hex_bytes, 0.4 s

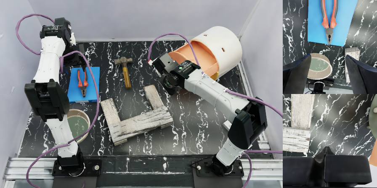R 138 772 475, -1 88 47, 78 -29 55, 0. L -301 758 572, -7 96 27, 97 1 23, 72. Camera 944, 0 86 50, 100 0 0

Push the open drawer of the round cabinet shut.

8E89BD77A49D9CCD8DFFF80080080080080080037A
